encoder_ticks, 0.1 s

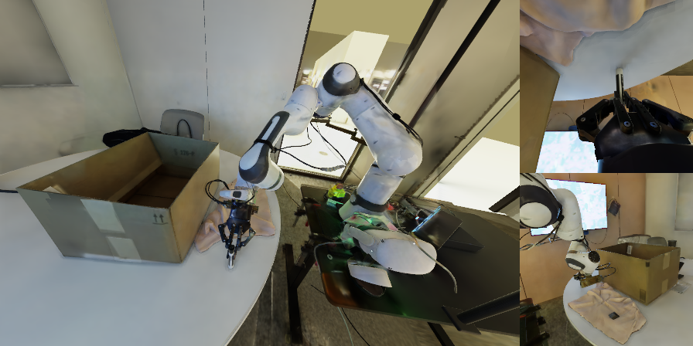R joints -37 54 53 -126 36 163 -125, 514 283 71, 0 77 -64, -100 0 0, 16. Camera 454 536 553, 4 -85 -53, -98 -13 14
1623,2668,2653,618,2455,3907,627,16

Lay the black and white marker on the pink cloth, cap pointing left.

1623,2630,2660,602,2457,3904,650,0
